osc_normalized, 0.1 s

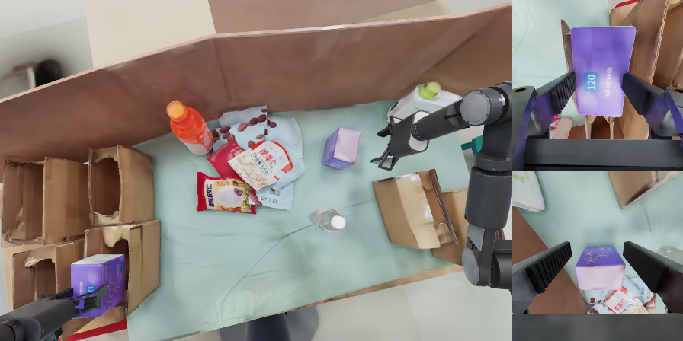R 575 -468 152, 1 0 -100, -85 53 -1, 73. L 434 325 251, 1 0 -100, 23 97 0, 59. Camera 526 -94 868, 11 -4 -99, -27 -96 0

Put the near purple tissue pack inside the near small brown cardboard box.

[0.000, 0.000, 0.000, 0.000, 0.000, 0.000, -0.99, -0.019, -0.027, 0.000, 0.000, 0.000, 0.000, -0.40]
